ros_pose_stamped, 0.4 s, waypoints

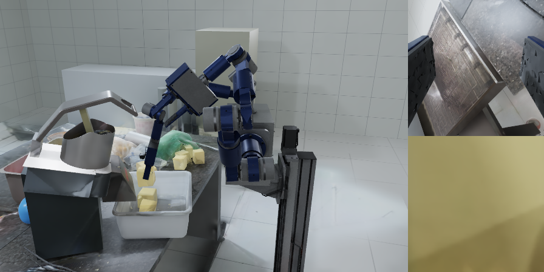R 517 -82 235, 26 -2 -96, 8 -100 5, 56. L 352 357 651, 74 12 -66, -57 -38 -72, 52. Base. Head -24 42. Camera 147 1434 985, 6 -94 -34, -100 -7 0
right_pose: {position: {x: 0.5168, y: -0.0823, z: 0.2350}, orientation: {x: 0.990, y: 0.044, z: 0.131, w: 0.017}}
right_gripper: {position: 0.0563}
left_pose: {position: {x: 0.3519, y: 0.3575, z: 0.6514}, orientation: {x: -0.770, y: 0.484, z: -0.310, w: 0.276}}
left_gripper: {position: 0.0518}
base: {forward: 0.0000, left: 0.0000, turn_left: 0.000}
head: {pan: -0.419, tilt: 0.732}

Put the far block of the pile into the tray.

right_pose: {position: {x: 0.4724, y: 0.0051, z: 0.2377}, orientation: {x: 0.973, y: 0.187, z: 0.134, w: -0.024}}
right_gripper: {position: 0.0518}
left_pose: {position: {x: 0.3519, y: 0.3573, z: 0.6518}, orientation: {x: -0.772, y: 0.485, z: -0.307, w: 0.272}}
left_gripper: {position: 0.0522}
base: {forward: 0.0000, left: 0.0000, turn_left: 0.002}
head: {pan: -0.413, tilt: 0.731}
